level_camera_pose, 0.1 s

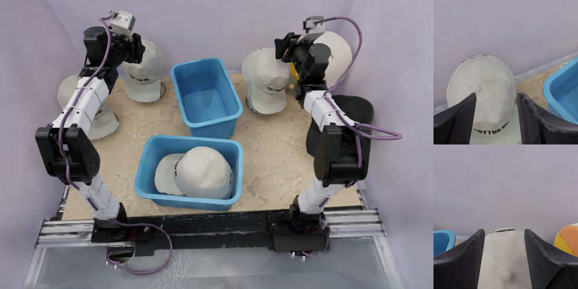R 222 536 715, -24 -15 96, 96 13 26, 46. L -287 555 723, 29 16 94, 93 17 -31, 46. Camera 893, -1 87 50, 100 1 0
R556634429476485596596513526046 L428639431529516594593517469046

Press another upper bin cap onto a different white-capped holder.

L433642420540524588587520455046
